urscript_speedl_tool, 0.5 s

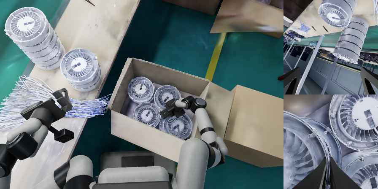R 149 1325 331, -35 90 -24, -57 0 82, 5. L -275 712 233, -2 62 79, -86 39 -32, 89. Camera 1075, 0 95 32, 100 0 0

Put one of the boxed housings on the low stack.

speedl(in_tool([0.012, 0.006, -0.020, 0.00, 0.00, 0.00]), a=5) # right
rq_move(255) # right
speedl(in_tool([0.000, 0.000, 0.000, 0.00, 0.00, 0.00]), a=5) # left
rq_move(2) # left
